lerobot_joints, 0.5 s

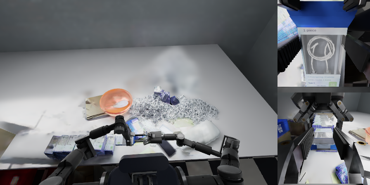R joints -55 55 19 -97 141 26 -99, 386 18 236, 8 99 -11, 100 -9 0, 37. L joints -135 -92 158 -107 -48 109 6, 390 62 183, -1 -17 -99, -100 7 0, 69. Camera -88 20 1280, 67 -3 -74, -6 -100 -1
{"right_j1.pos": -54.8, "right_j2.pos": 54.6, "right_j3.pos": 18.9, "right_j4.pos": -97.3, "right_j5.pos": 141.1, "right_j6.pos": 26.5, "right_j7.pos": -99.4, "right_grip.pos": 50, "left_j1.pos": -134.9, "left_j2.pos": -92.1, "left_j3.pos": 158.0, "left_j4.pos": -107.2, "left_j5.pos": -48.2, "left_j6.pos": 109.3, "left_j7.pos": 5.8, "left_grip.pos": 92}

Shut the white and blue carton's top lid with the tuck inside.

{"right_j1.pos": -57.3, "right_j2.pos": 54.0, "right_j3.pos": 20.2, "right_j4.pos": -96.2, "right_j5.pos": 141.8, "right_j6.pos": 28.3, "right_j7.pos": -102.0, "right_grip.pos": 49, "left_j1.pos": -134.6, "left_j2.pos": -92.4, "left_j3.pos": 158.0, "left_j4.pos": -107.2, "left_j5.pos": -48.3, "left_j6.pos": 109.1, "left_j7.pos": 5.7, "left_grip.pos": 84}
